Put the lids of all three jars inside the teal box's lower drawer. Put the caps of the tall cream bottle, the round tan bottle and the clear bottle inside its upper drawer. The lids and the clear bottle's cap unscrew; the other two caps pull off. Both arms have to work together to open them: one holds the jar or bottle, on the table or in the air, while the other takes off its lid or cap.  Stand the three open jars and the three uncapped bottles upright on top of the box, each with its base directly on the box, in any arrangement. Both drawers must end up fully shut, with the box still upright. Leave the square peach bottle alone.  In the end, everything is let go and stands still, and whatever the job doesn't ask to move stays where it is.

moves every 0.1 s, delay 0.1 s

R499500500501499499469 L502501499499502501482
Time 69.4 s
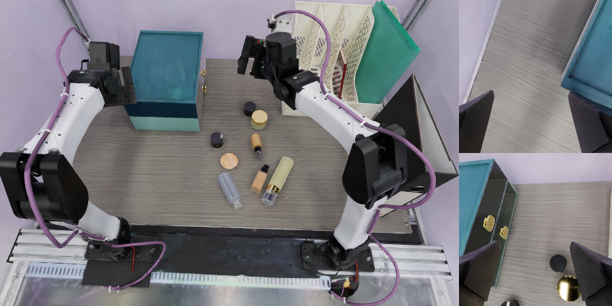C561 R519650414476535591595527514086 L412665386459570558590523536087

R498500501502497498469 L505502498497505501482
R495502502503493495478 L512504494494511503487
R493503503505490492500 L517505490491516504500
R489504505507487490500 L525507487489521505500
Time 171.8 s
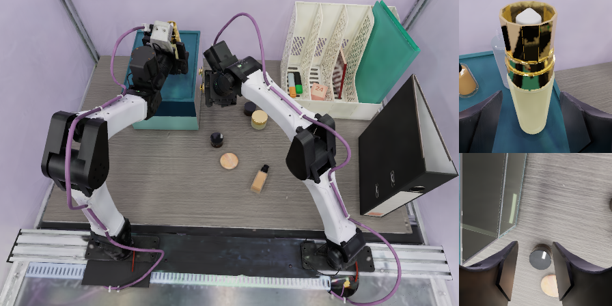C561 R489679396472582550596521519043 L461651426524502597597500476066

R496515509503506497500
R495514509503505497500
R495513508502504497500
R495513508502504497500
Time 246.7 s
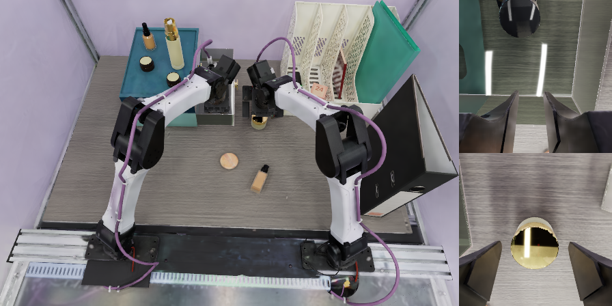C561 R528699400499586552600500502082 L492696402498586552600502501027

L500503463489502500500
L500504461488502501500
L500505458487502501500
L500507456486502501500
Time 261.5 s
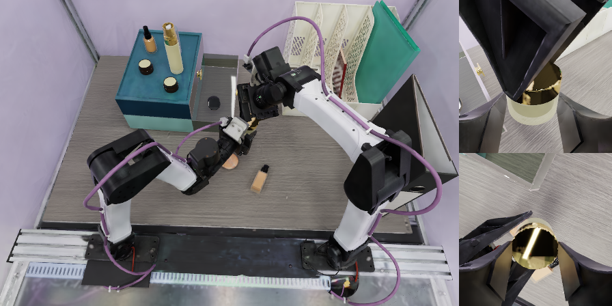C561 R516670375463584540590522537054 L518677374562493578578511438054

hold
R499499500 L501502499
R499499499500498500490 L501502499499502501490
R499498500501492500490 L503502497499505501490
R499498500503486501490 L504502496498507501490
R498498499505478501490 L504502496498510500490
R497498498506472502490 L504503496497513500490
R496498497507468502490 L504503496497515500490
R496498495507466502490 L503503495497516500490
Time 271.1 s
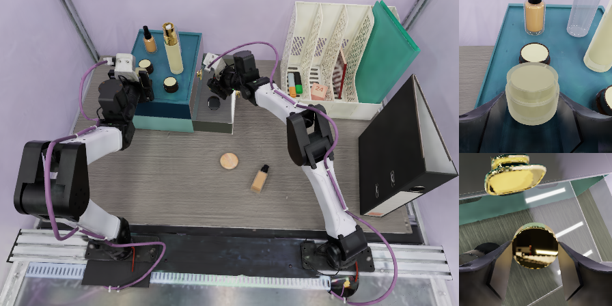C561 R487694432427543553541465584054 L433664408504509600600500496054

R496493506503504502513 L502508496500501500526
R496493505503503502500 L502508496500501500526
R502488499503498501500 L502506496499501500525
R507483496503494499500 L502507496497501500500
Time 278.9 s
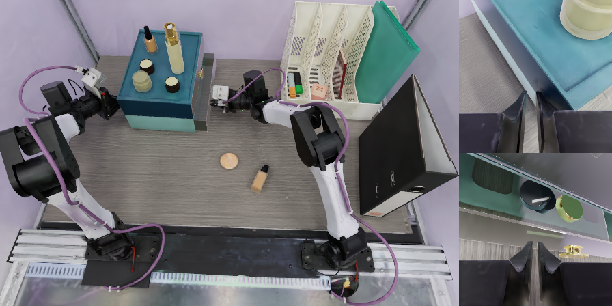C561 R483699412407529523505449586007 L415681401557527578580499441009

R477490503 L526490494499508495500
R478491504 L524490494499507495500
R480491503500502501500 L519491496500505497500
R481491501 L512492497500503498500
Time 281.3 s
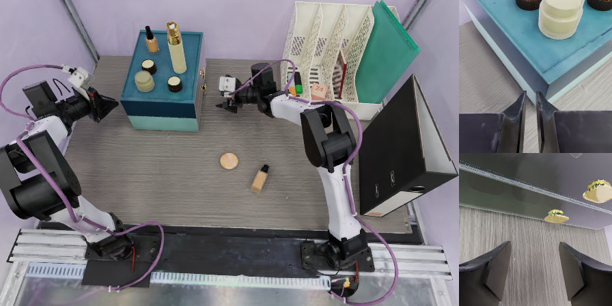C561 R490692413408531525507451587059 L414671391562524575577498437009

R502480497503498501500 L484499490499495502540
R502482499503499502500 L483497490500495503540
R502490500 L482496490500495503514
L482496490500495503509
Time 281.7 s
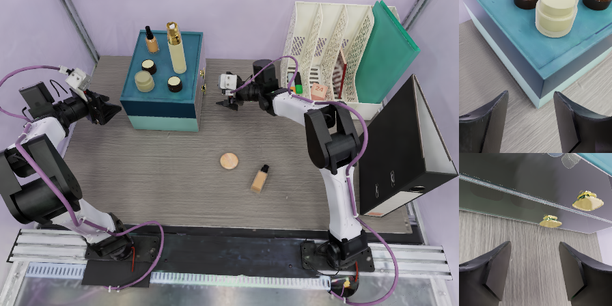C561 R490686412407529524507449586059 L414670389562525575578498437055

R500505501 L484498492500495502500
R499505501 L484499494500495502500
R499504501 L484500496500495502500
R499504501 L484501496500495502500
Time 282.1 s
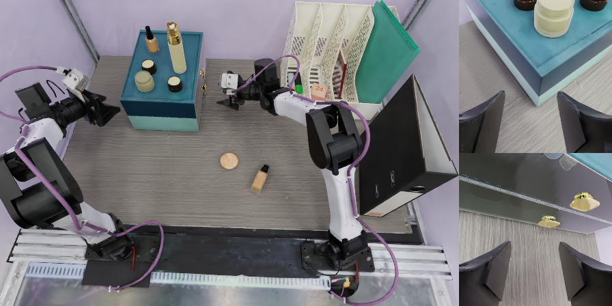C561 R491685412407528524507449586059 L413668388561524575578499437060

R499505501 L484502497500495502500
R499505501 L484502497500495502500
R499506500 L484502497500495502500
R499506500 L484501497500495502500
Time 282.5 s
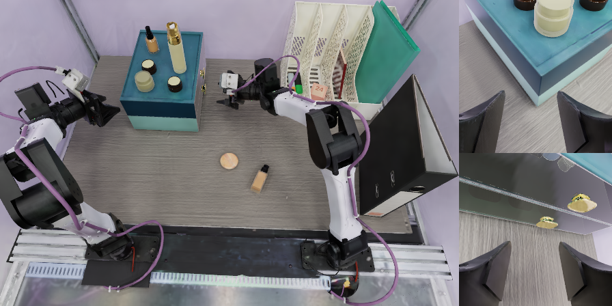C561 R491685412407528525507448585059 L413668388561524575578499437060

R500506500 L486501498500496502500
R500506500 L492501499500497502500
R500506500 L497501500
R500506500 L498501500
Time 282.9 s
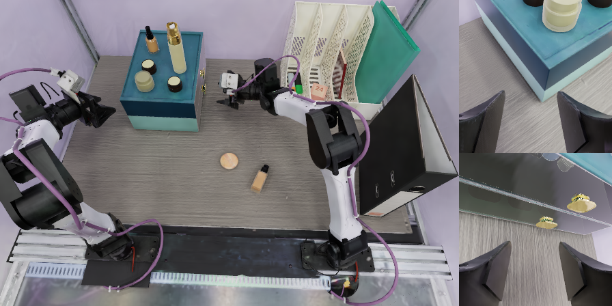C561 R491685412407528525507448585059 L410668387559524577580500440060

R500506500 L498501500
R500505500 L498502501
R500504500 L499502501
hold
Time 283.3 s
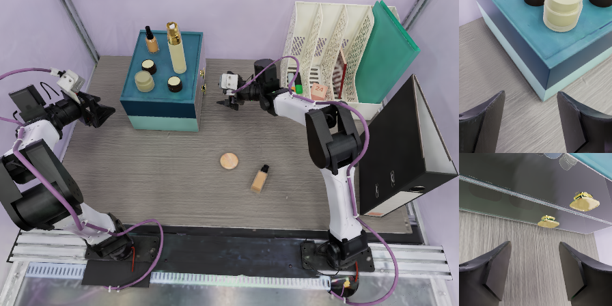C561 R491686412407528524507448585059 L409668387558525578580501440060

hold
hold
hold
R500500500499500499460
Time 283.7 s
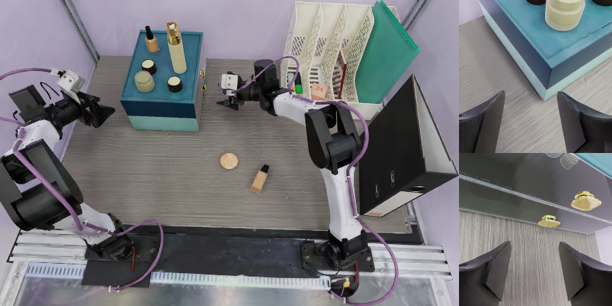C561 R491686412407528524507448585059 L409668387557525578581501441060

R500500500499500499460
R496498499499500499460
R491495499499500499487
R486488502499500499493
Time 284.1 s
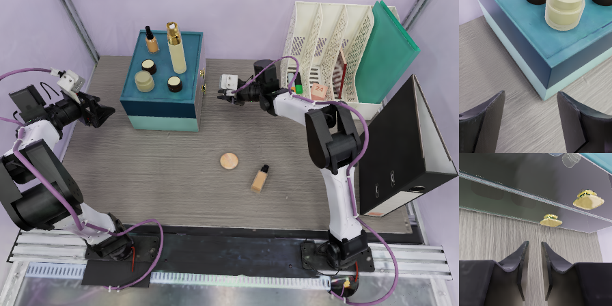C561 R491687412407529524506450586012 L409669387557525578581501441060

R481481505
R476476506
R475476505501500500500
R475483504
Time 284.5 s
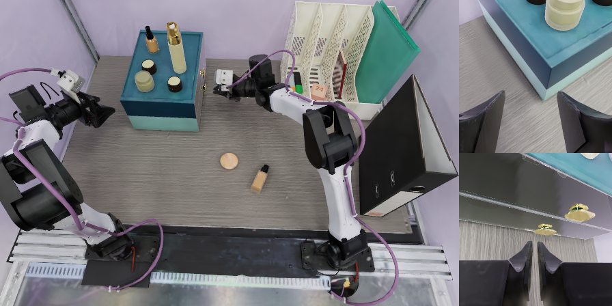C561 R486683413407529524506449586008 L409669387557525578581501441060

R477490503499500500500
R478495501
R480497500
R482496500
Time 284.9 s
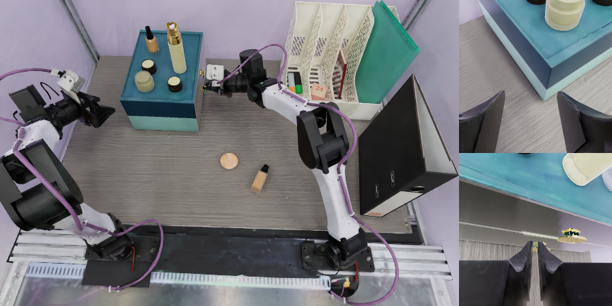C561 R480680414407529523505449586008 L409669387557525578581501441060

R483493501500500500500
R484491502
R485491502
R486492501
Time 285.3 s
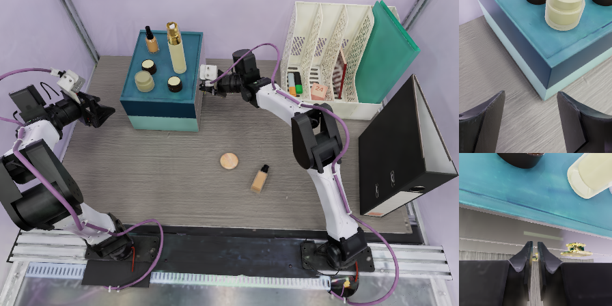C561 R475681415407529521504450586008 L409669387557525578581501441060

R487492500501500501500
R487491499
R487491498503499502500
R487491497503499502500
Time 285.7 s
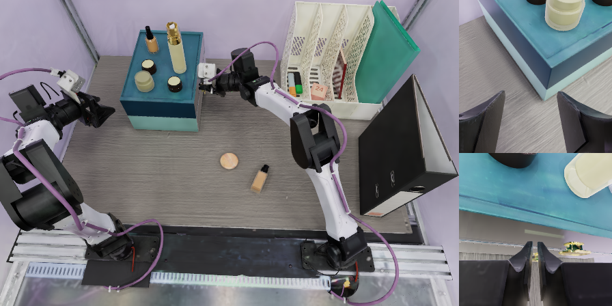C561 R475681416407530522505451587008 L409668387557525578581501441060

R487490497503498502500
R489490497503498502500
R490489498504498502500
R499489498504498502500
R507489499504498502500
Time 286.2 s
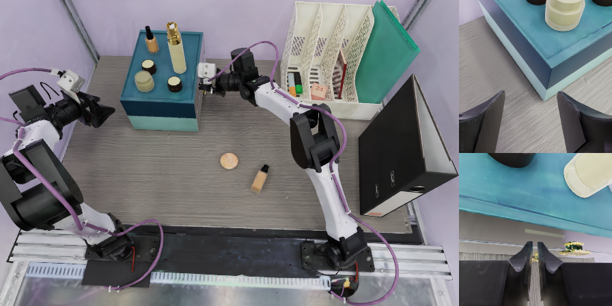C561 R475681416408531522505451587008 L409668387557525578581501441060

R515491499504498502500
R523491499504498502500
R523492499505498503500
R523486504508499504500
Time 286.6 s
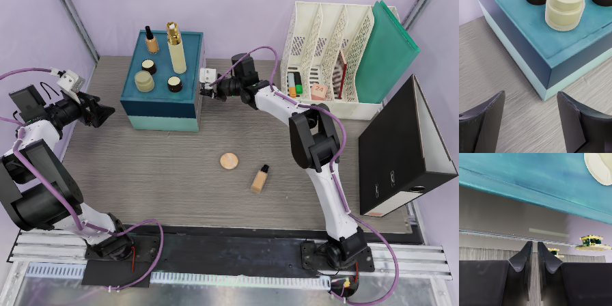C561 R476686414408532521504453588008 L409668387557525578581501441060

R517485507510499505500
R509489505511499505500
R503495503510498505500
R501505501508498504500
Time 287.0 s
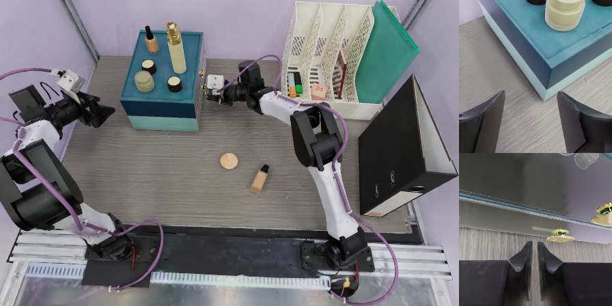C561 R481694415408532522505454588008 L409668387557525578581501441060

R495507500506498503500
R490512499503498502500
R487513498
R484509498
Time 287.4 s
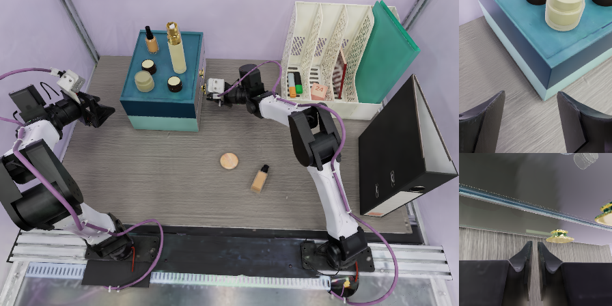C561 R481697415407530523506450586008 L409668387557525578581501441060

R482498499
R482487503504499502500
R485484506504500502500
R488487507503501501500
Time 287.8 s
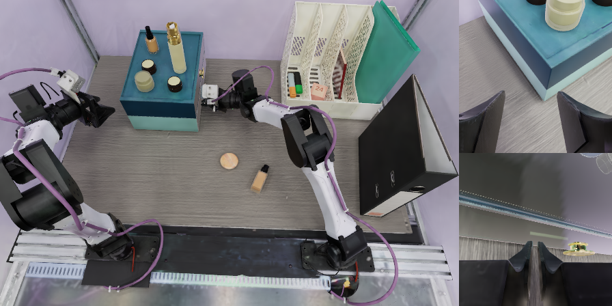C561 R476701413407530520503451587008 L409668387557525578581501441060

R489491505
R487491503
R488491501
R488490499502499502500
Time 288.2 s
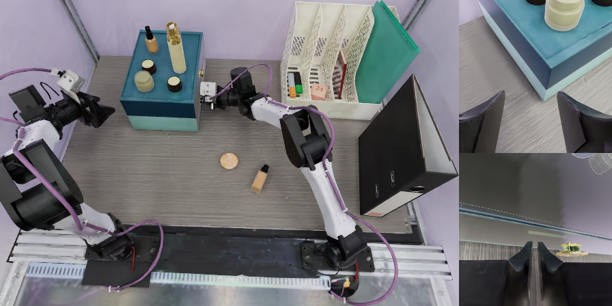C561 R475700416407531522505451587008 L409668387557525578581501441060

R488490497503498502500
R488489497503498502500
R490489497503498502500
R492488498503498503500
R500489498504498503500
R508489498504498503500
R518489498503498502500
R527488497502498502500
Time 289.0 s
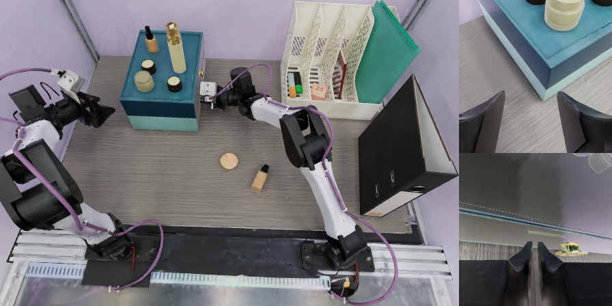C561 R475701416407531522505451587008 L409669387557525578581501441060

R534477498502498501540
R536462502504499502540
R532458505504500502540
R530457503504499502513
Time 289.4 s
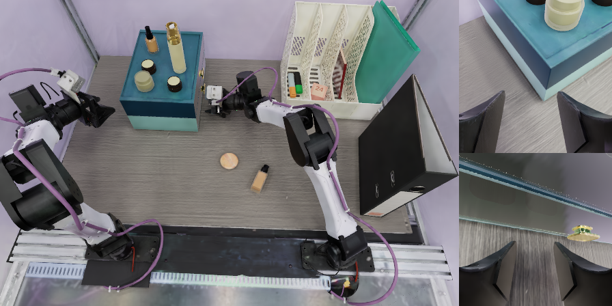C561 R481702414407531521504452588049 L409669387557525578581501441060

R527456500503499501508
R524460497503498501500
R521460499504499501500
R517466499504499501500
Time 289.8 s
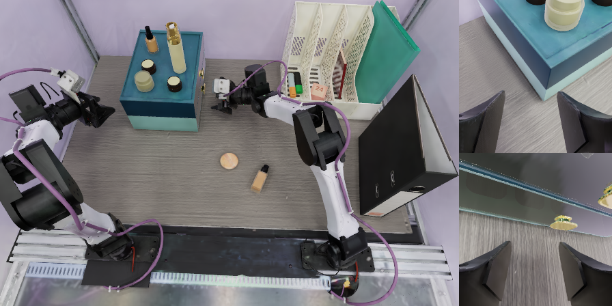C561 R486695415407530522505452587059 L409669387557525578581501441060

R514475498
R512481497
R512483497
R512482498
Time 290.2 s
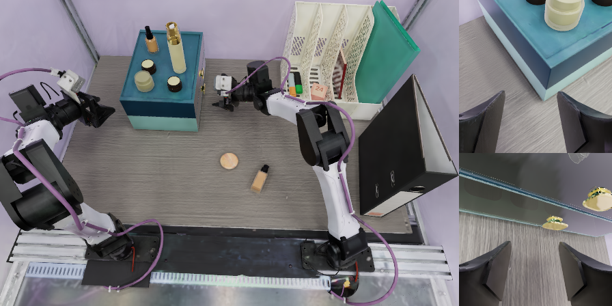C561 R487692415407530522505451587059 L409669387557525578581501441060

R510482499
R507482501503499502500
R503489500
hold
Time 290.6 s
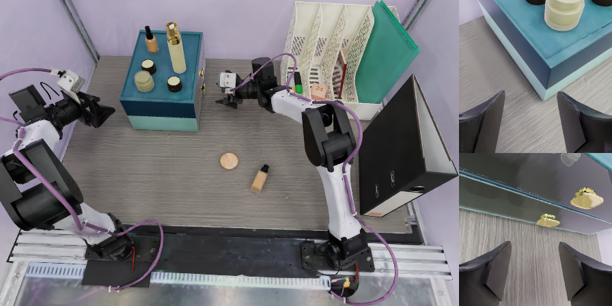C561 R490687415407529522505449586059 L409669387557525578581501441060

R498506498
R498507500
R498505501
R498505501
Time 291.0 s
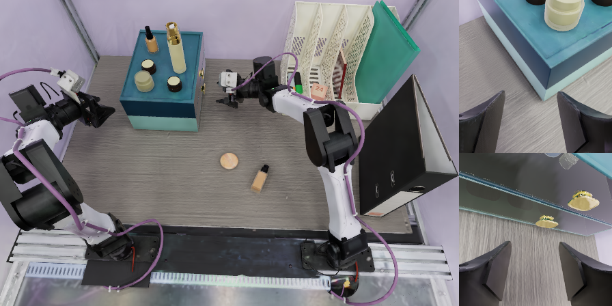C561 R490686414407528522504449586059 L409669387557525578581501441060

R498505501
R498504501
R499505501
R499505501
R499505501
R500505501
R500506501
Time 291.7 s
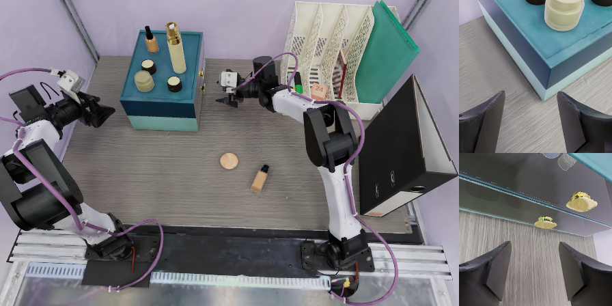C561 R490686414407528522505448585059 L409669387557525578581501441060

R500505501
R500505501
hold
hold
R500497501
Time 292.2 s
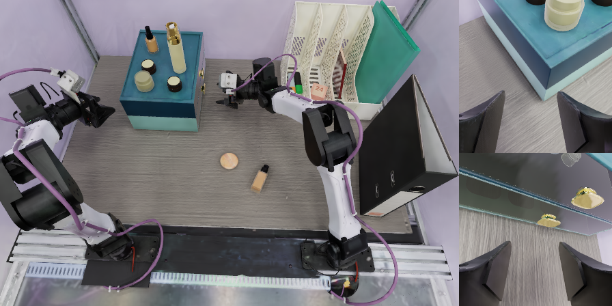C561 R490688414407529522504449586059 L409669387557525578581501441060

R500497501
R500497501
R500497501
R500497501
R500497501
R499497501
R499497500
R500498500
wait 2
